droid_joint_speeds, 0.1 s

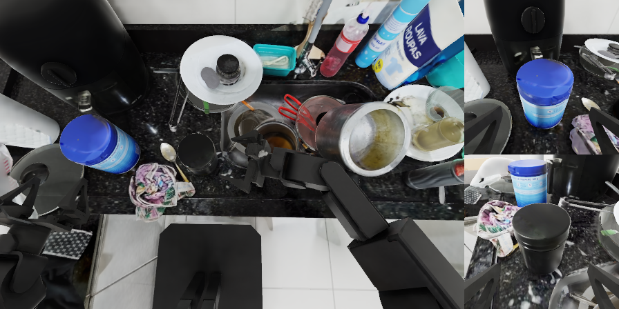R joints -32 48 48 -89 -47 46 9, 408 -134 120, 24 91 -34, 97 -25 0, 99. L joints -9 -33 -25 140 6 40 -51, 331 224 201, 94 -1 -34, -1 -100 0, 99. Camera 283 -146 624, 26 2 -97, 1 -100 -1

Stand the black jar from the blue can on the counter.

[0.00, 0.00, 0.00, 0.00, 0.00, 0.00, 0.00, 0.00, 0.00, 0.00, 0.00, 0.00, 0.00, 0.00, 0.00, 0.01]
